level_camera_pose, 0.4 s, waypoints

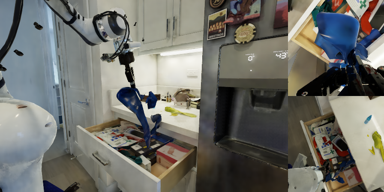R -54 62 696, 20 98 8, 3 -9 100, 9. Camera 293, 0 16 99, 100 0 0
R486516424520598508503491600009

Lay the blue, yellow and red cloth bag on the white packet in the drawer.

R483520420521597509503490599000
